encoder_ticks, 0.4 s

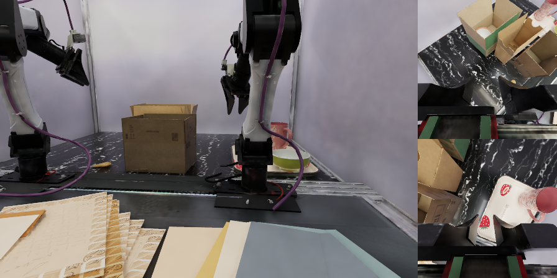R joints 5 63 59 -49 -13 -16, 264 -250 186, 58 28 -76, 44 -90 1, 36. L joints 27 67 76 -66 54 49, 266 308 285, 67 -57 -48, -65 -76 1, 61. Camera -557 -257 250, 97 12 -20, 12 -99 0
2106,2760,2722,1488,1900,1867,36,2360,2805,2916,1299,2666,2609,61

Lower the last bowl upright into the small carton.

1967,2702,2628,1425,1840,1709,37,2360,2805,2916,1299,2666,2609,61
